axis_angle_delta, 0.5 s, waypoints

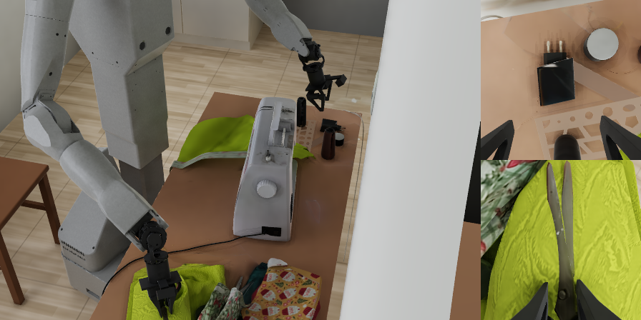R 584 -541 71, 36 -29 -89, -61 -79 1, 23. L 493 485 117, 33 7 -94, 19 -98 -1, 75. Base. Camera 1281 -1222 1347, -44 64 -63, 83 56 0

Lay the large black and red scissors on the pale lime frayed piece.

right position: 0.4 0.5 -0.4; rotation: 0.99 0.03 0.14 0.3; gripper: 1.0
left position: -0.1 0.0 0.0; rotation: 0.62 -0.78 -0.01 0.2; gripper: 7.5
base: 0.0 0.0 -0.1
